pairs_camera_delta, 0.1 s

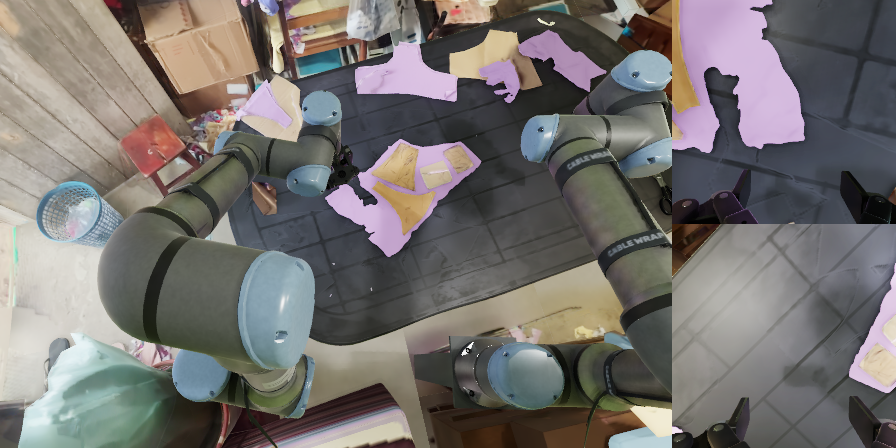R 500 -151 924, 1 30 95, -90 -41 14, 85. L -26 -116 1037, 0 34 94, -87 47 -17, 80. Camera 1026, 0 -32 -95

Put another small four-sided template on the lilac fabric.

R: position x=+0 y=+0 z=+0 rotation rx=+0.0 ry=+0.0 rz=-0.1 grip=+1 | L: position x=-99 y=+7 z=+5 rotation rx=+0.0 ry=+5.2 rz=+15.1 grip=+1
